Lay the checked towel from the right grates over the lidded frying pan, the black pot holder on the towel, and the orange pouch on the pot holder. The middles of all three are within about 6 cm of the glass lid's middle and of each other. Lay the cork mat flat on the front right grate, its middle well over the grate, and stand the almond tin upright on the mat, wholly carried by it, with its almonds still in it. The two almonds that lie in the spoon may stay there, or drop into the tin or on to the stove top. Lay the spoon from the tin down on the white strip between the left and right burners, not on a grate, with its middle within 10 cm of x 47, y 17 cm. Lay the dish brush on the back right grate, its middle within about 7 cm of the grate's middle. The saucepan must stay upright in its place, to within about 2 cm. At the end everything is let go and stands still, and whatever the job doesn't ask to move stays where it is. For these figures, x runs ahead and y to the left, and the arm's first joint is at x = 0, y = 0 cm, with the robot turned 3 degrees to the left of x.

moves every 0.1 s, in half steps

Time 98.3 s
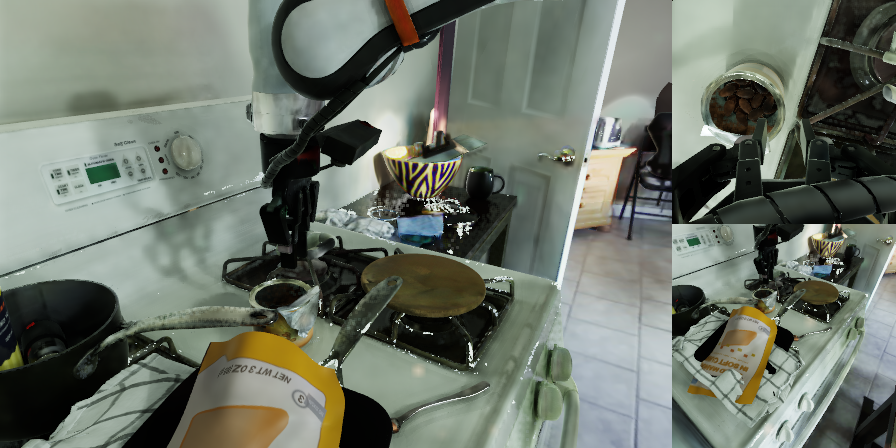C522 R485571393499600500531500595033e594480348

R498530500
R496546500
R496554500
R496554500
R500548500
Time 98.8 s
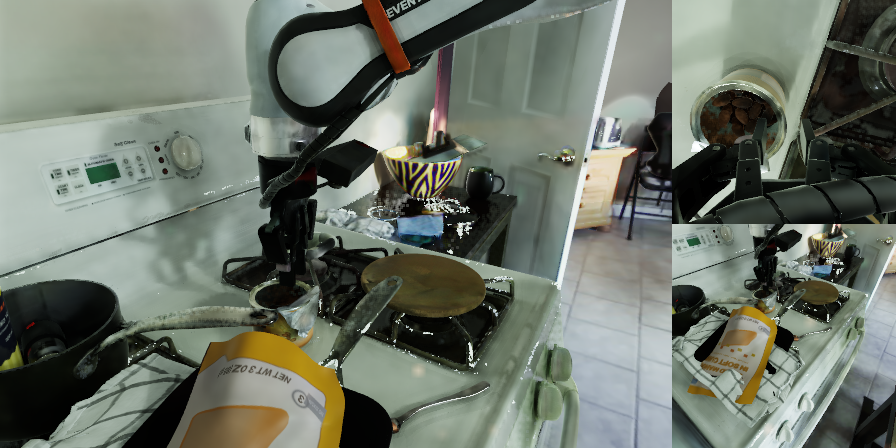C522 R484579393500600499531501595033e592483350

R502536500
R504528500
R506516501
R506510501
R506506501
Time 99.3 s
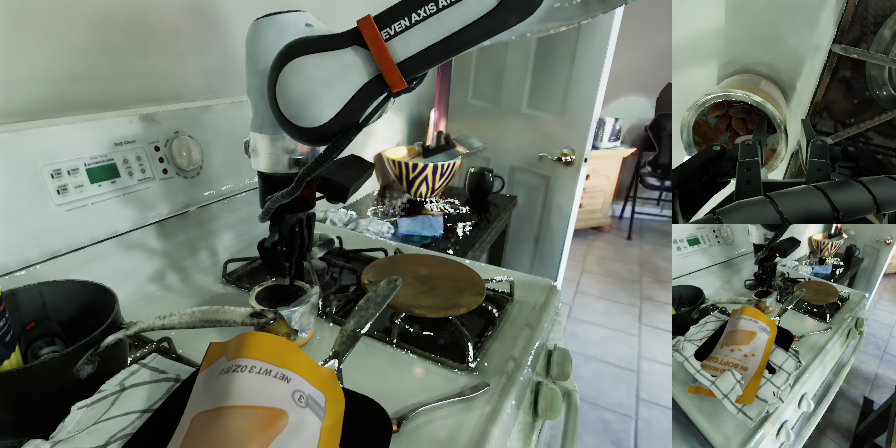C522 R484582393500600499531501595033e591484350

R506504501
R506504501502500500466
R506504501502500500466
R506504501502500500468
R506502501502500500477
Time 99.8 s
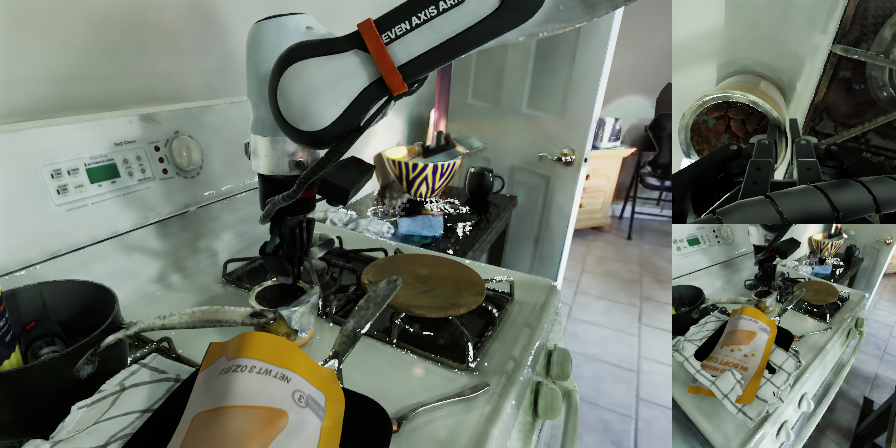C522 R484583393500600499531501595010e591484350

R506498501502502498486
R506496501502502498493
R510482499502502498493
R512466499502502498493
R520440500
